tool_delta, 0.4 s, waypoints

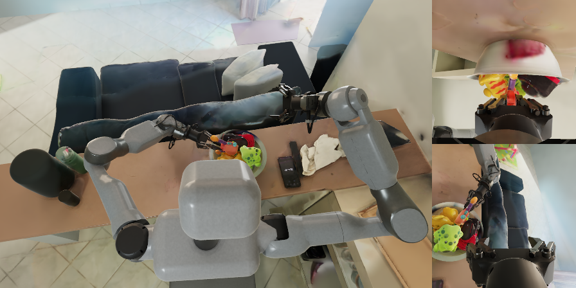R 206 766 573, -51 70 50, -5 -61 79, 89. L 32 1062 533, 91 23 -33, 33 4 94, 19. Camera 1190, 0 89 46, 100 0 0

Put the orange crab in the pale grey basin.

R500500500500500500501 L509501504500500500481
